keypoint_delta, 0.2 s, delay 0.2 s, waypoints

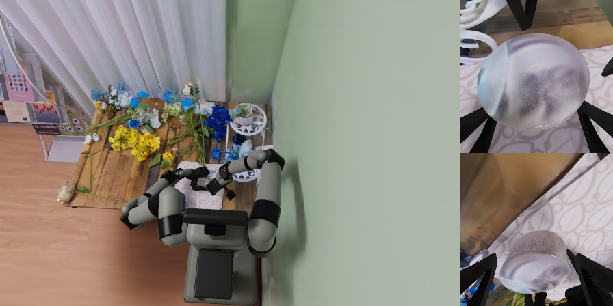R -45 1294 474, -13 98 12, -75 -2 -66, 89. L -100 1332 509, 77 61 -15, -19 0 -98, 87. Camera 1362, 1 89 46, 100 -2 0

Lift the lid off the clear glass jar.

R496502501504498502504502502 L501500499502500515496501487
